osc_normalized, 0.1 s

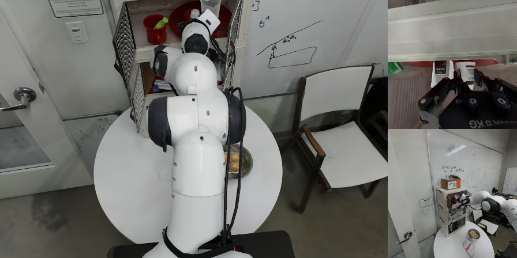R 909 -77 602, 89 -10 -44, 11 99 0, 34. Camera -118 18 1389, 56 -5 -83, -9 -100 0

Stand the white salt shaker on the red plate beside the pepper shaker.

[0.000, 0.000, -0.015, 0.000, 0.000, 0.000, 1.00]
